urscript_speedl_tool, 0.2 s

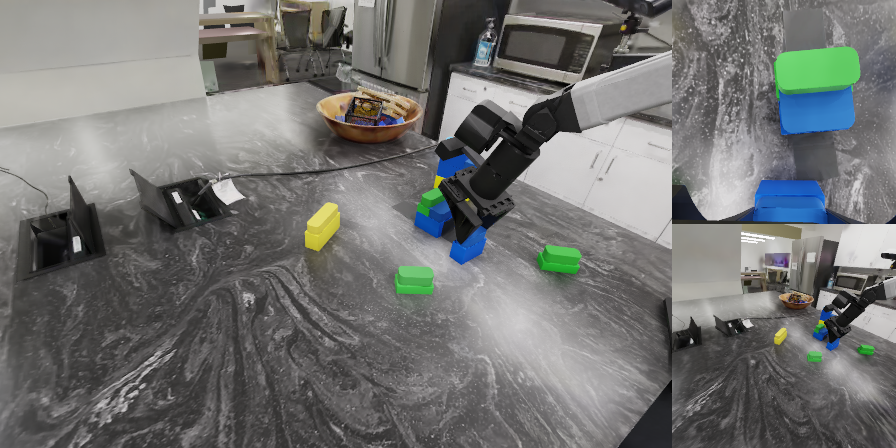R 268 405 539, -23 92 33, 83 0 56, 56. Camera 460, 1 58 81, 100 -2 0

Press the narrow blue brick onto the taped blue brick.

speedl(in_tool([0.028, 0.002, -0.057, 0.00, 0.01, -0.01]), a=5)
rq_move(101)
